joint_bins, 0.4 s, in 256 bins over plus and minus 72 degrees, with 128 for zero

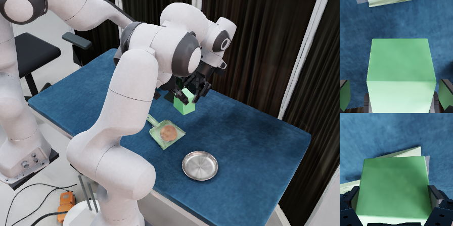R joints 6 35 2 -90 10 92 -22, 536 -124 147, -56 12 -82, -29 -95 6, 63. L joints -27 11 -6 -135 51 173 71, 484 -114 173, 46 -20 -86, 31 95 -5, 85. Camera -305 -687 1016, 57 45 -69, 62 -79 0

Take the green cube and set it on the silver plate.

119 111 124 99 134 141 130 189 128 106 123 117 89 119 161 255
